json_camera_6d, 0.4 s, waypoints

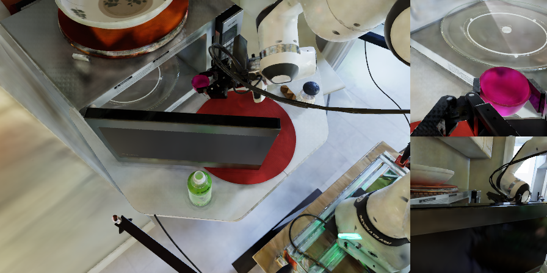R -13 -175 856, -89 8 45, 14 -90 42, 58. Camera 826, 0 -45 -89
{"arm": {"position": [-0.013, -0.175, 0.856], "rotation": [-0.438, -0.437, -0.786, 0.138, -0.896, 0.421], "gripper": 0.058}}

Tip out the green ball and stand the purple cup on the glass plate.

{"arm": {"position": [-0.076, -0.176, 0.882], "rotation": [-0.237, -0.483, -0.843, 0.226, -0.871, 0.436], "gripper": 0.019}}
